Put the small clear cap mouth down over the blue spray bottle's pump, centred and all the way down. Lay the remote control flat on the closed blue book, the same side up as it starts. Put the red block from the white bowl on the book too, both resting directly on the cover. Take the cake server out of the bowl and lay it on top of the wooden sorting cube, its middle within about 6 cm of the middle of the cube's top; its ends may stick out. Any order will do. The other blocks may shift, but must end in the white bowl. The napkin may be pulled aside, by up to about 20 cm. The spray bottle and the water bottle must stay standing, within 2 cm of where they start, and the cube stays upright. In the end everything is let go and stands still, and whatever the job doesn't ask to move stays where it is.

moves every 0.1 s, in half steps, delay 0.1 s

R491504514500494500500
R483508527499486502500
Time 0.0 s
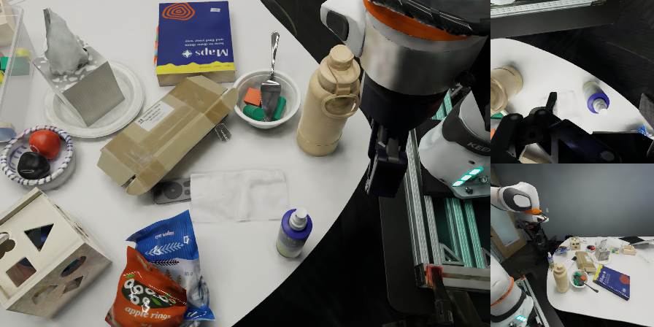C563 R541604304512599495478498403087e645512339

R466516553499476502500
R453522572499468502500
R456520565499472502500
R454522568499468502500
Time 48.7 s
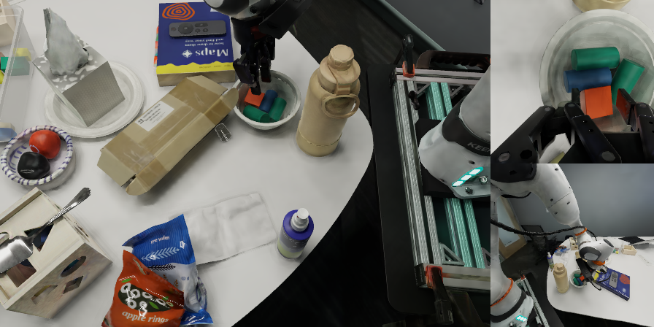C563 R509666383518593469450481415045e559517351

R488522490487500500500
R488516490489500501500
R486512491489500501500
R485510490489500501500
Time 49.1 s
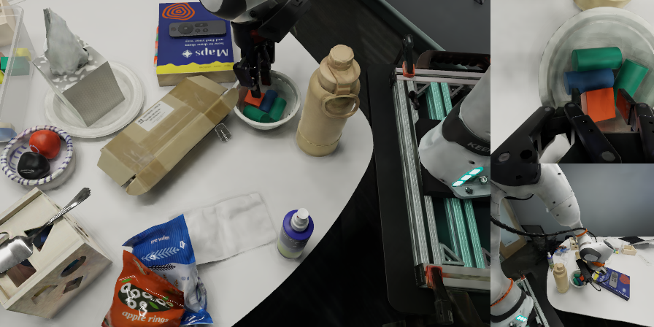C563 R510668382518593468450481416045e558518351

R485508490489498501500
R488508490489498501500
R490508494492500501500
R494506498
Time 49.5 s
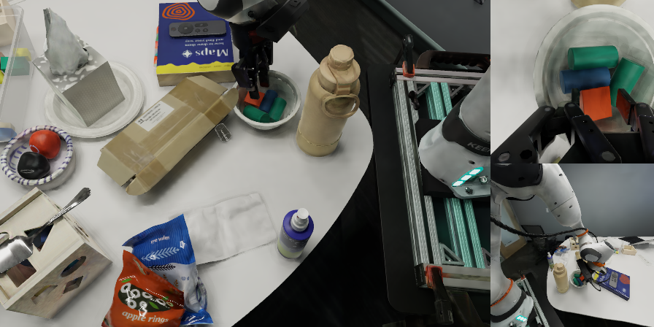C563 R508669382518592466450478416045e557519352

R497504497
hold
hold
hold
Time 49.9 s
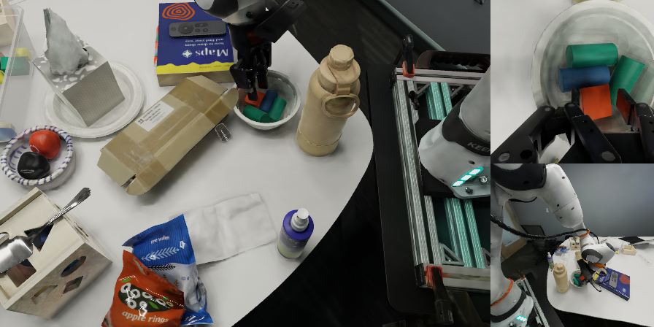C563 R508670381518592464450477416045e555520353

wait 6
R498506499
R494512498
R494516498
R493520499
R492526501
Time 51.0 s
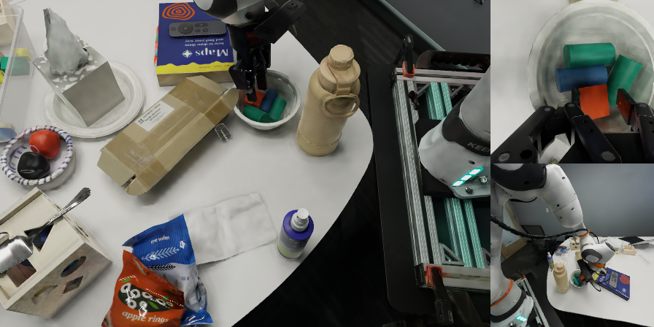C563 R507670381517591463450476417045e555520353

R489528504
R488530505
R487532510
R488530508
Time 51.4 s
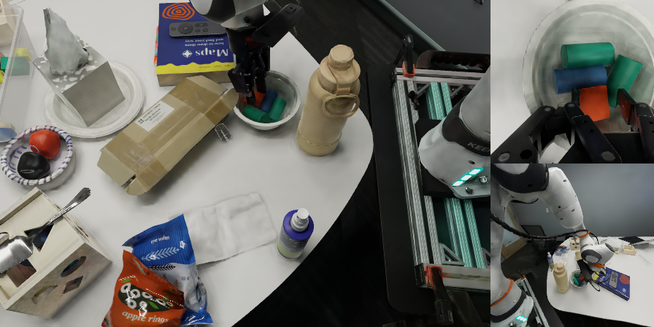C563 R507672380518591463450476417045e554521353

R489526509
R491522511
R492520509
R494520508
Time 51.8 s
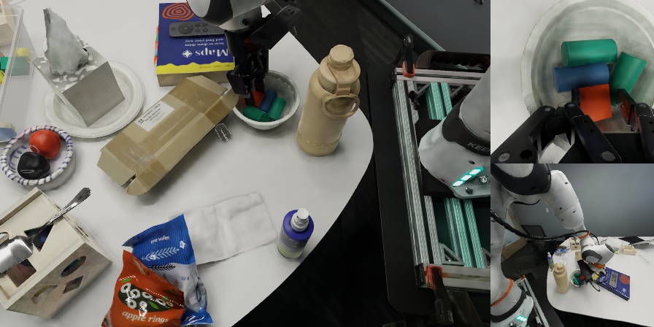C563 R506673380518591463449476417045e553522353

R495518506
R497516503
R500512500
R503512500
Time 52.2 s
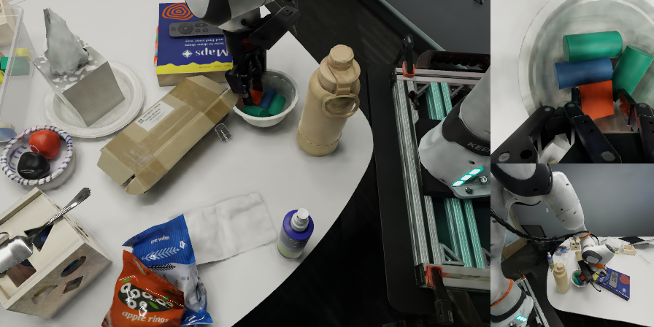C563 R505674381517592464450476417045e552523353

R504512498
R506510499
R506510499
R506510499
R506510499
R506510499
R506510499
R506510499
R506510499501498498483
R506510499501498498483
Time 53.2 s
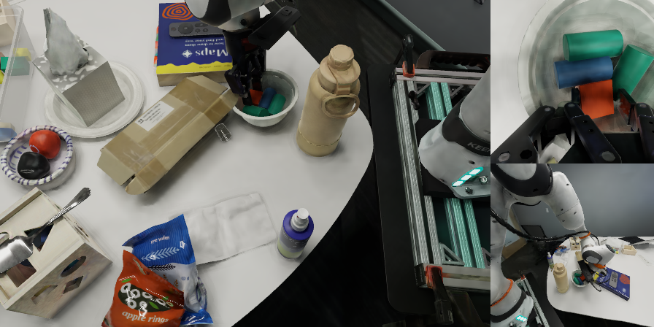C563 R505674381517592464450476417044e552523354

R505510497501498498486
R505510497501498498491
R505510497501500498491
R505510497501500498491
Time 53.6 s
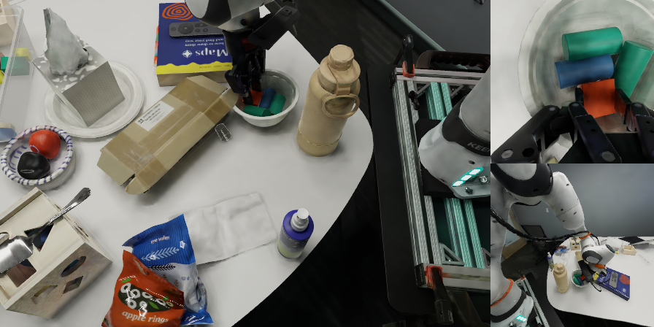C563 R505674381517592464450476417038e552523354

R505510497
R505510497
R505510497
R505510497
R505510497
R505510497
R505510497
R505510497
R505510497
R505510497
R505510497
R505510497
R505510497
R505510497
R505510497
R505510497
R505510497
R505500497
R504490498
R504480498
R504470498
R507450498
R510430498
R513402497
R517378496
